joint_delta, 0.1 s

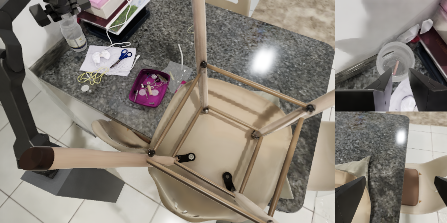R joints 1 69 74 -46 0 0, 348 -391 277, 76 2 -65, 2 -100 0, 86. L joints 13 122 120 -60 -22 -37, 485 581 178, 34 47 -82, 82 -57 1, 20. Camera 21 -10 648, 43 17 -89, 36 -93 0

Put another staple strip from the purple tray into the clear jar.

L495491495492498494501
